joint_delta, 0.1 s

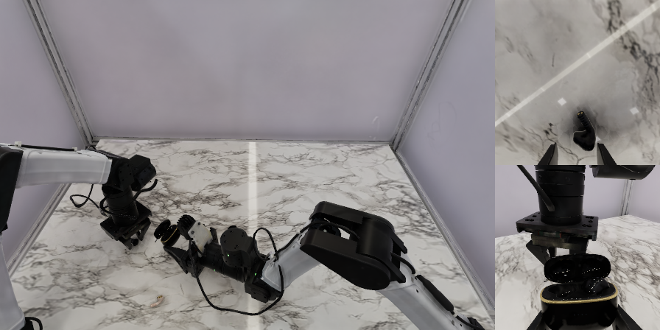R joints 66 141 73 64 1 -1, 258 158 68, 42 90 -7, 91 -42 3, 52. L joints -23 107 67 -53 1 -76, 286 276 24, -5 2 -100, 79 -61 -5, 33. Camera -158 -6 673, 75 -1 -66, 0 -100 2

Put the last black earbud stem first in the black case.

R500500500500500500489 L503505479541500498499
